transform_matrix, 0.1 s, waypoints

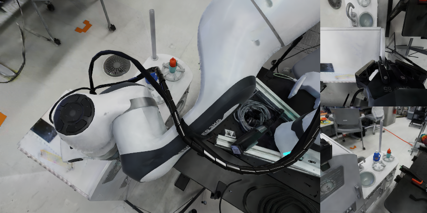R 472 409 414, -1 -1 -100, -100 -7 1, 11. Camera 296 435 1062, 22 -33 -92, -83 -56 0
matrix: 0.066 -0.998 -0.009 0.472 -0.998 -0.066 -0.008 0.409 0.007 0.010 -1.000 0.414; gripper: 0.011

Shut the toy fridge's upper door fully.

matrix: 0.069 -0.998 -0.005 0.477 -0.998 -0.069 0.003 0.408 -0.003 0.005 -1.000 0.413; gripper: 0.045
